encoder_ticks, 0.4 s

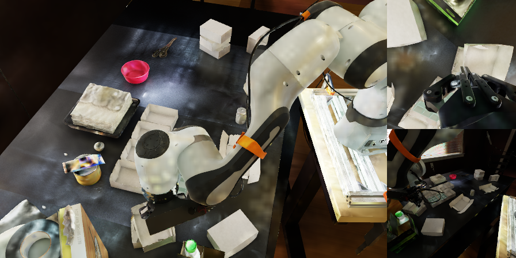R joints 31 50 -7 -80 6 128 93, 652 321 74, -2 0 -100, 93 36 -2, 6. Camera 580 717 916, -1 -65 -76, -100 1 0
2406,2618,1971,1140,2114,3504,3104,6

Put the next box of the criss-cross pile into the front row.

2413,2604,1964,1135,2112,3505,3107,0
